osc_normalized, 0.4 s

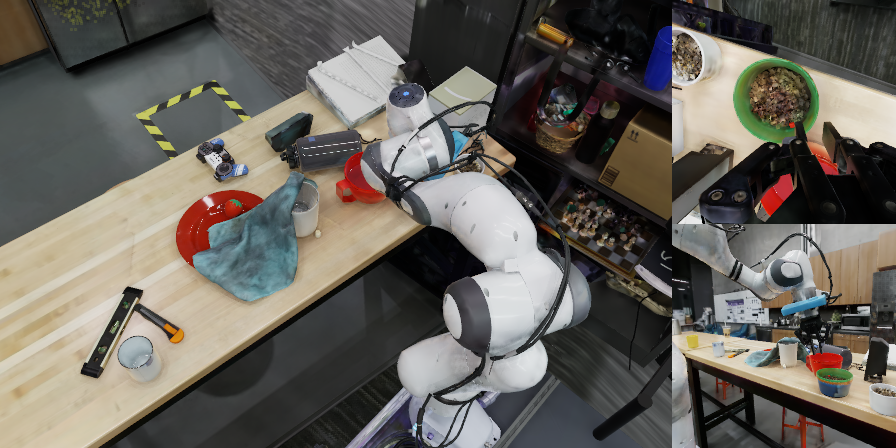R 356 -291 138, -1 -22 -97, -12 97 -22, 23. Camera -121 493 1246, 39 -42 -82, -73 -69 0

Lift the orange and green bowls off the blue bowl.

[-0.001, -0.001, -0.166, -0.001, 0.005, -0.001, 0.46]
